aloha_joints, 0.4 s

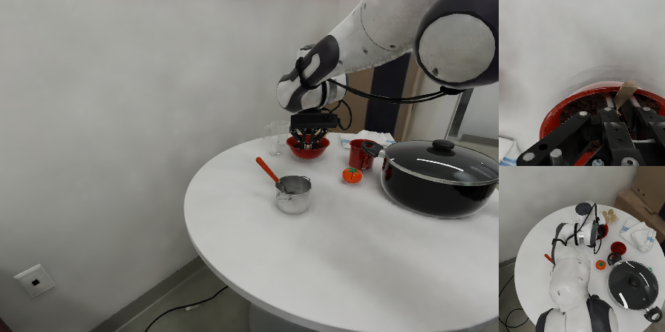R joints 11 69 -27 -58 20 134 23, 823 -92 58, 18 -15 -97, 55 83 -2, 12. Camera 161 398 412, 83 -32 -46, -39 -92 -6
[0.183, 1.199, -0.466, -1.005, 0.344, 2.335, 0.408, 0.14]

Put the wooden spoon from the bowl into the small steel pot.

[0.063, 1.008, -0.318, -1.017, 0.447, 2.005, 0.298, 0.01]
